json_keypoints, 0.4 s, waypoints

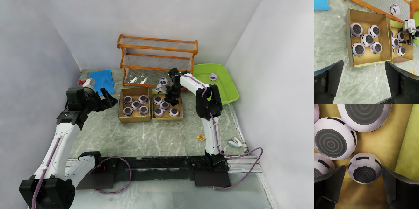R 422 -128 24, 1 31 -95, 100 -1 0, 74. L 289 241 206, 79 -34 -52, -5 -87 49, 87. Camera -129 6 854, 53 -3 -85, -2 -100 2
{"right": {"points": [421.0, -165.7, 138.1, 374.6, -128.1, 23.8, 468.9, -128.7, 24.3]}, "left": {"points": [194.1, 281.3, 268.1, 286.0, 194.4, 232.4, 291.4, 287.6, 180.1]}}

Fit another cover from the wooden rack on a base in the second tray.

{"right": {"points": [419.1, -191.7, 228.6, 385.7, -149.1, 111.7, 478.9, -149.0, 122.8]}, "left": {"points": [194.1, 281.3, 268.0, 286.0, 194.3, 232.3, 291.4, 288.0, 179.8]}}
